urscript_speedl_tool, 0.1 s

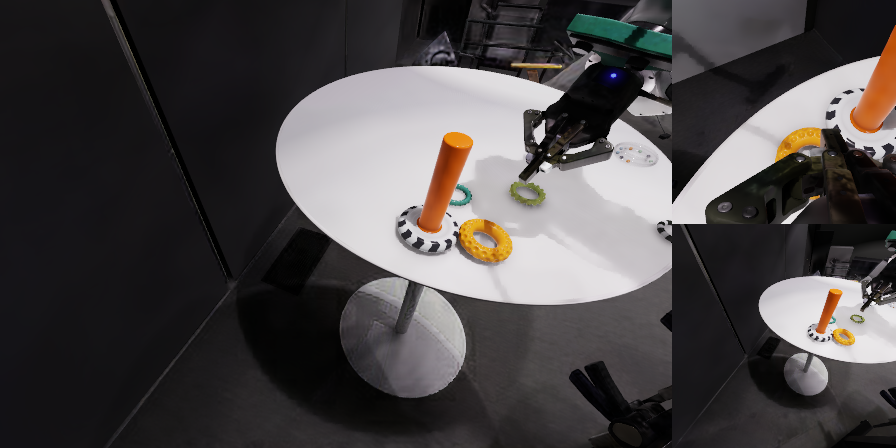R 281 292 377, -62 65 -45, -58 1 82, 0. Camera 431, 0 73 69, 100 0 0

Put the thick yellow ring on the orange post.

speedl(in_tool([-0.078, 0.004, 0.123, -0.07, -0.40, 0.06]), a=5)
rq_move(254)
